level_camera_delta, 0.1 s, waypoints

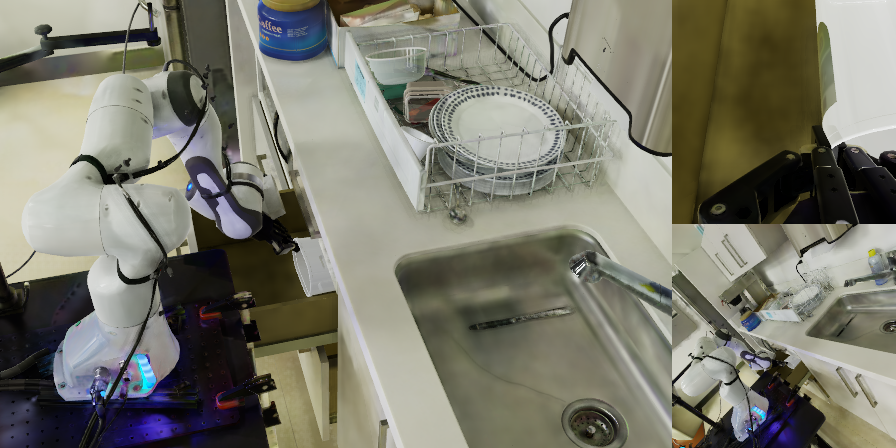R -101 1468 1525, 67 72 18, 26 0 -97, 7. Camera 1139, 0 67 74, 100 0 0

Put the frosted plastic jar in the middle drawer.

R505502497500501500493
